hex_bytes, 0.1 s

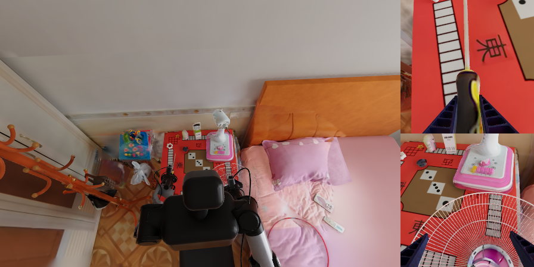R 166 1283 360, -22 57 79, 97 3 24, 103. L -263 1451 471, 2 70 71, 99 9 -12, 29. Camera 1511, -2 86 51, 100 2 0

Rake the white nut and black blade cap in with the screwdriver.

8008008008008008000008667B58508057F990FFFF
